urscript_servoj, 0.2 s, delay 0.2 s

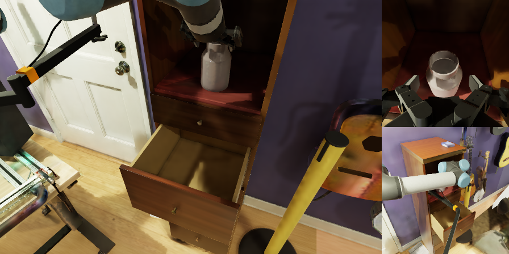R joints -202 -35 43 -87 -43 255, 861 -12 169, 15 72 -67, 98 -21 0, 85. Camera 863 -617 418, -8 74 -67, 99 10 -1
servoj([-3.5298, -0.6098, 0.7553, -1.5180, -0.7524, 4.4470])
rq_move(1)

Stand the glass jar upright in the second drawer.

servoj([-3.4860, -0.6069, 0.7816, -1.5980, -0.7422, 4.5104])
rq_move(0)
